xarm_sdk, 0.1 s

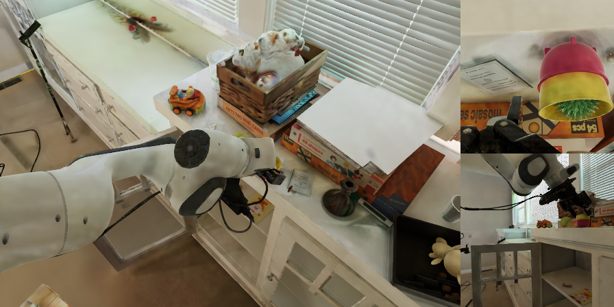R 672 -204 443, 66 -19 -72, 28 96 1, 80. Camera 204 -373 1081, 54 34 -77, 53 -85 0
arm.set_servo_cartesian([671.6, -203.7, 442.5, 179.2, 43.7, 162.9])
arm.set_gripper_position(778)

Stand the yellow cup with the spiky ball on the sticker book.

arm.set_servo_cartesian([680.8, -205.0, 441.3, 179.9, 45.1, 164.0])
arm.set_gripper_position(780)
